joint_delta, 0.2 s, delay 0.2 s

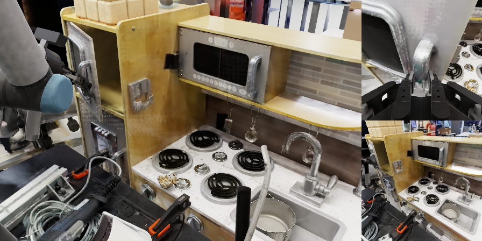R joints -151 -74 143 -207 -107 15, 404 299 301, 76 9 -65, 12 -99 0, 21. Camera -23 -475 656, 63 60 -49, 69 -73 0

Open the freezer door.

R530497502511471529479
